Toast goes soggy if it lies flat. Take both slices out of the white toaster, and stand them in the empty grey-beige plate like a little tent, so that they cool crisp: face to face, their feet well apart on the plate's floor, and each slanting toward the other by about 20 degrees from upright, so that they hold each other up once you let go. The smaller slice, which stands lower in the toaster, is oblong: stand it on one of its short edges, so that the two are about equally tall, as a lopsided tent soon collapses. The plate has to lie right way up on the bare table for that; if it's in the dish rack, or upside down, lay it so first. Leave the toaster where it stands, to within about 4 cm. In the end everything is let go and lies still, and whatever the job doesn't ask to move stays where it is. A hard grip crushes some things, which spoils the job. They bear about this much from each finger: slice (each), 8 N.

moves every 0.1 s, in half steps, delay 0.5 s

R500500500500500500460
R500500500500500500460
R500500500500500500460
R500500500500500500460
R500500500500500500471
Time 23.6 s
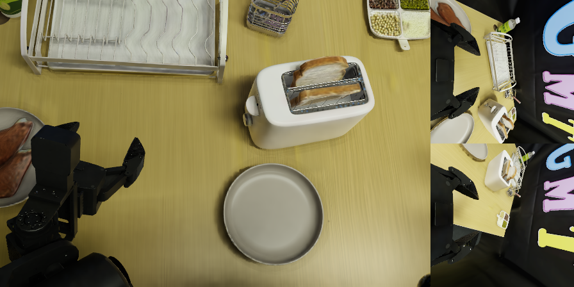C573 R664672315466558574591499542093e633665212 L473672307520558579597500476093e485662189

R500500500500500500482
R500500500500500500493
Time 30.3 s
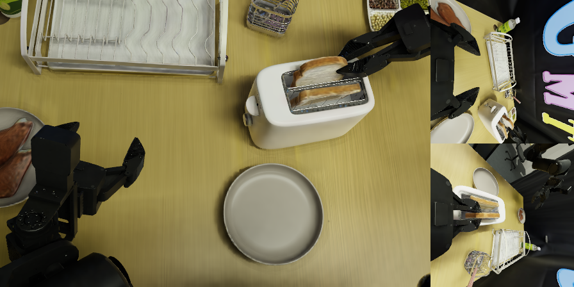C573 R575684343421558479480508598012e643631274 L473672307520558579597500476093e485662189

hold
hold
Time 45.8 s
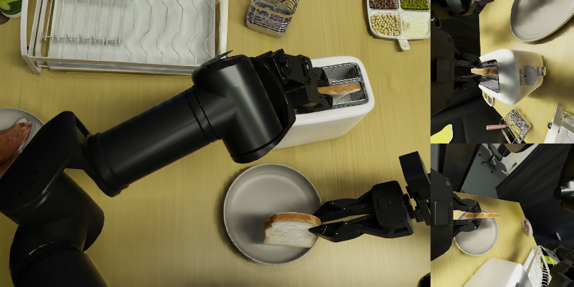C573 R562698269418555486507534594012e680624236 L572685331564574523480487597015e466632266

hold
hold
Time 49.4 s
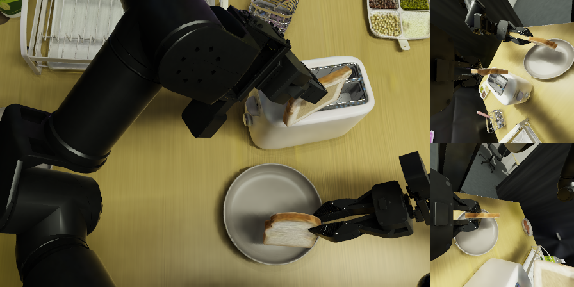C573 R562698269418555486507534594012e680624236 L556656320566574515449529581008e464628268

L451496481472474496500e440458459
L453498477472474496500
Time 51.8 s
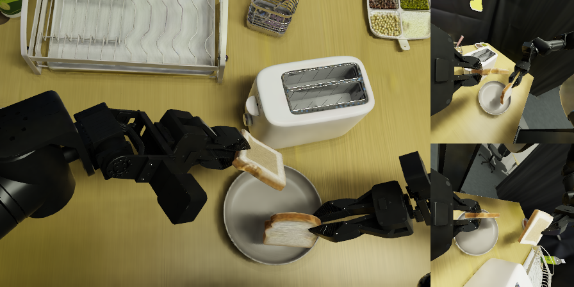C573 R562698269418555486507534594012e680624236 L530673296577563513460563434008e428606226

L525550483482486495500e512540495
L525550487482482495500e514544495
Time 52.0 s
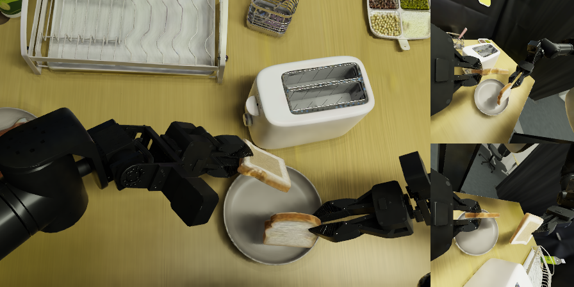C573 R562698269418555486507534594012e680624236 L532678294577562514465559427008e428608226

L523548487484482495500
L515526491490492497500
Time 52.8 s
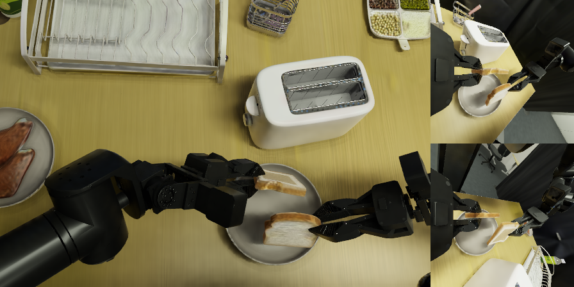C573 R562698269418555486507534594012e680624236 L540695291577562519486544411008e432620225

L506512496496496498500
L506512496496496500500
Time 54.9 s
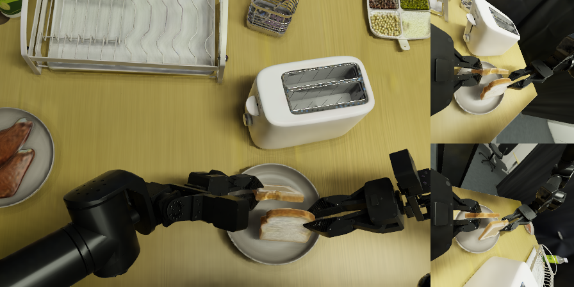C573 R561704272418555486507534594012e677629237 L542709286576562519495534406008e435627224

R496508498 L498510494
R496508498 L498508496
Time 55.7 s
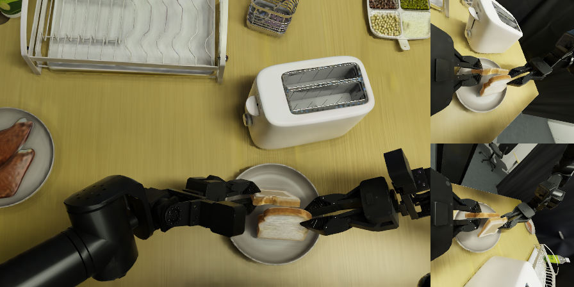C573 R561707273418555486507534594012e676631238 L541712285576562519495534406008e435627224

R498506500 L500506496
L500504496
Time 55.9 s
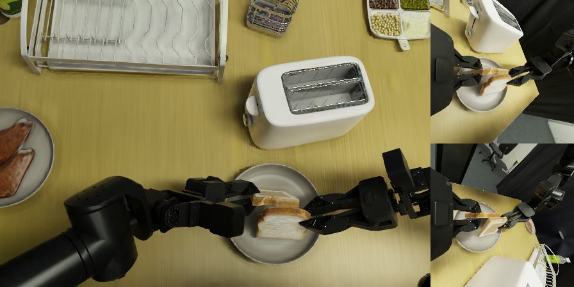C573 R560707273418555486507534594012e675631238 L541713285576562519495534406008e435628224

hold
hold
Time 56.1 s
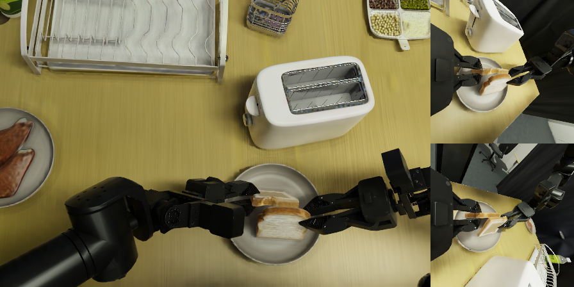C573 R560708273418555486507534594012e675632238 L541714285576562519495534406008e435628224

hold
hold
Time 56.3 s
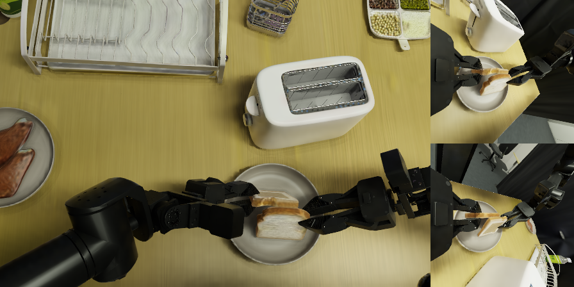C573 R560709273418555486507534594012e675632238 L541715285576562519495535406008e436628224

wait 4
R500502500 L500502500
R500502500500500500514 L500502500498500500521
R500500498500500500514 L500502500498500500520
R500500498500500500511 L500500502500500500515
L500500502500500500506
hold
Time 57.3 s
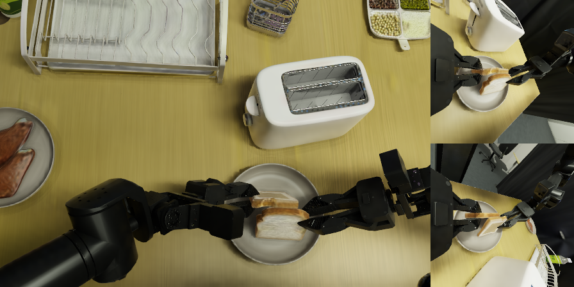C573 R560709273418555486507534594012e675632238 L541715284576562519495534406008e436629224

hold
hold
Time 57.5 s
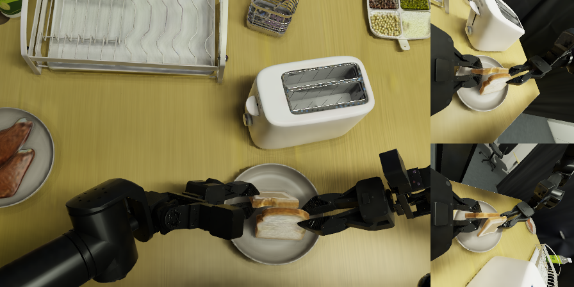C573 R560709273418555486507534594018e675632238 L541715284576562519495534406018e436629224

hold
R510496501 L490494501
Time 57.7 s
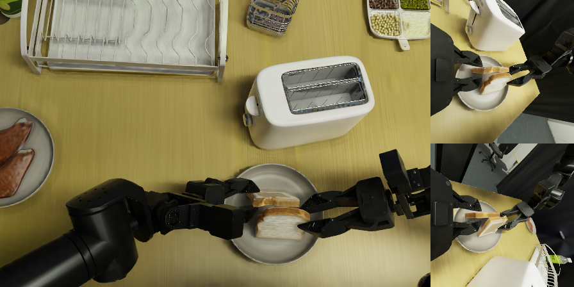C573 R560709273418555486507534594025e675632238 L541715284576562518495534406027e436629224

R520492501 L480490501
R524490501 L472490500
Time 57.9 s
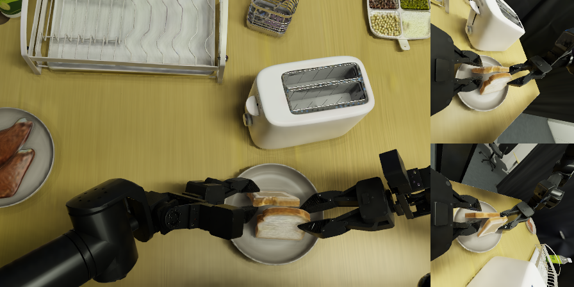C573 R560709273418555486507534594026e675632238 L541716284576562518495534406028e436629224

R524488503 L472490498
R524488503 L472490498
R524486503 L474486499
R524482503 L474484499
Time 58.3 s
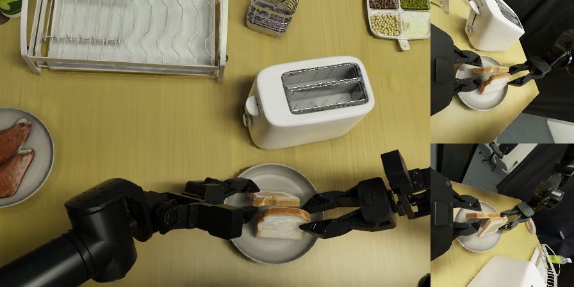C573 R562709273418555486507534594026e676631237 L540715284576562518495534406028e435628223

R524480505 L476482497
R522480505 L476482497
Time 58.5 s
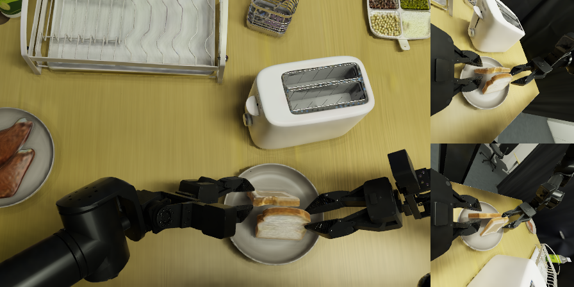C573 R564708273418555486507534594026e677630237 L538714284576562518495534406028e434626223

R518482505 L482484497
R518482507 L482482495
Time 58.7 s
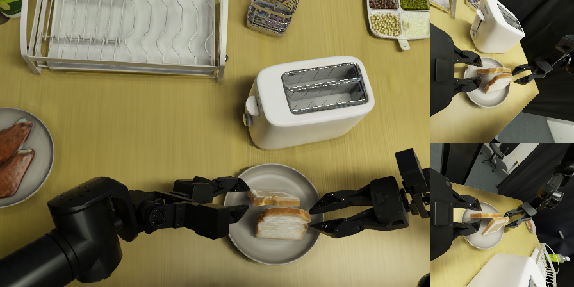C573 R566707273418555486507534594026e678628236 L535713284576562518495534406028e433624223

R520480507 L480480495
R520478509 L478478497
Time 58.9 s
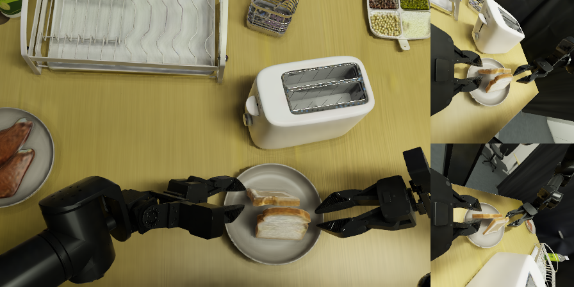C573 R569705273418555486507534594026e679626236 L533711284576562518495534406028e432621222

R520476509 L480478497
R520476509 L480478495
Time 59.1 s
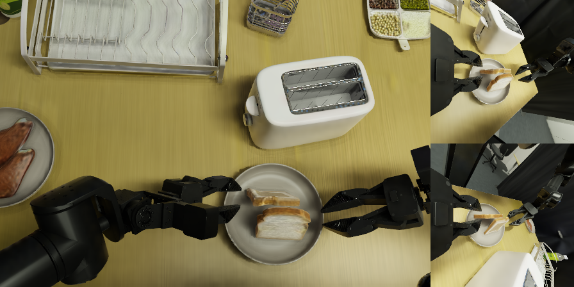C573 R571703274418555486507535594026e681623235 L530709283576562518495534406028e431618221

R520476509 L480478495
R520476507 L478478497
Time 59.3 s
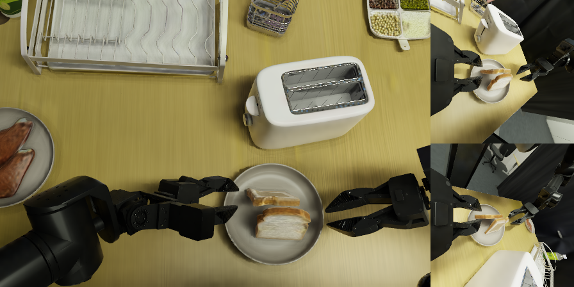C573 R574702274418555486507535593026e682621234 L529707283576562518495533406028e430616221

R518478507 L482480497
R510488507 L490490499
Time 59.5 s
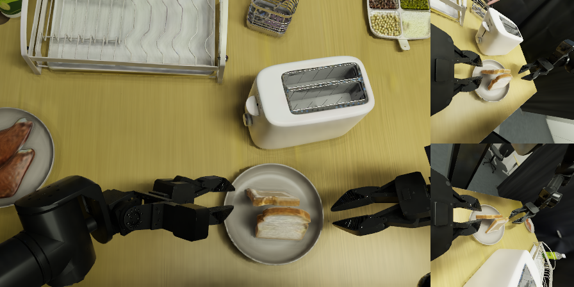C573 R575700274418555486507535593026e683619234 L527705282576562518495533406028e429614220

R502494506 L496496500
R498496504
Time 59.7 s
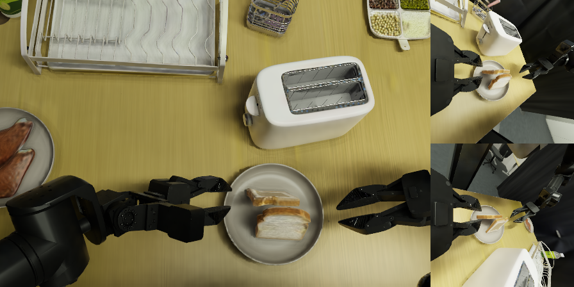C573 R578697275418555486507535593026e684617233 L525702282576562518495533406028e428610220

R498496504
R500496504
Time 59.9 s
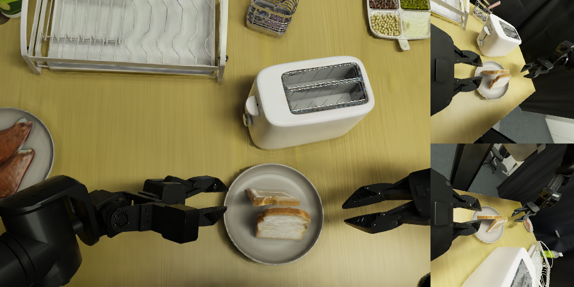C573 R579696275418555486507535593026e685615233 L523701281576562518495533406028e427608219

hold
hold
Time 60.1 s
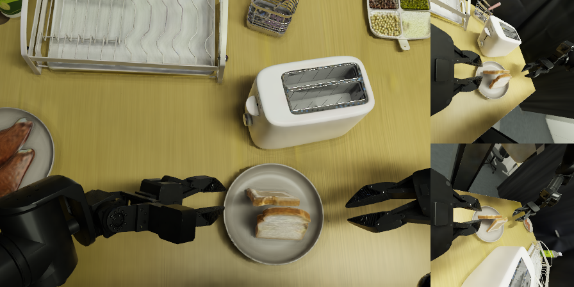C573 R580695275418555486507535594026e685614233 L522700281576562518495533406028e427607219

hold
hold
hold
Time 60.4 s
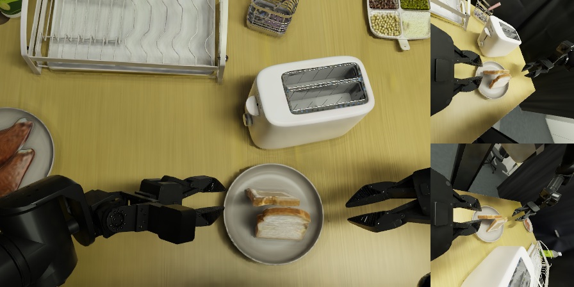C573 R580695275418555486507534594026e685614233 L522700281576562518495534406028e427607219

hold
hold
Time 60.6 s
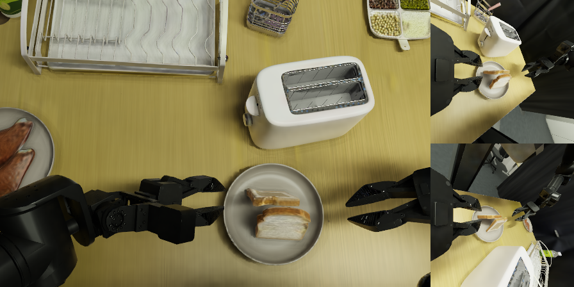C573 R580695275418555486507534594026e685614233 L522700281576562518495534406028e427606219

hold
hold
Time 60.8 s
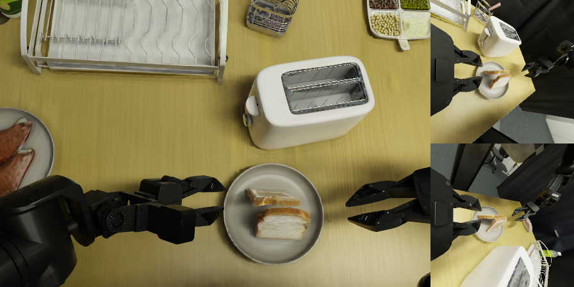C573 R580695275418555486507534594026e685614233 L522700281576562518495534406028e427606219

hold
hold
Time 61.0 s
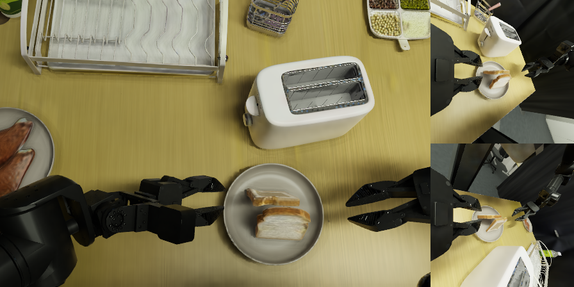C573 R580695275418555486507534594026e685614233 L522700281576562518495534406028e427606219

hold
hold
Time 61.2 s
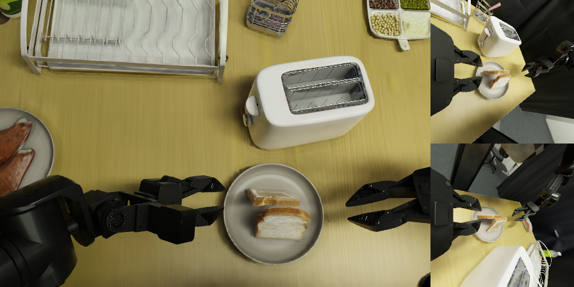C573 R580695275418555486507534594026e685614233 L522700281576562518495534406028e427606219

hold
hold
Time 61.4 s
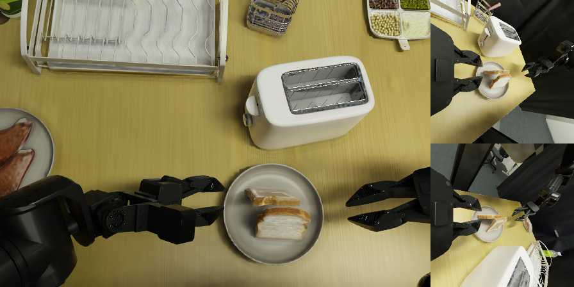C573 R580695275418555486507534594026e685614233 L522700281576562518495534406028e427606219

done
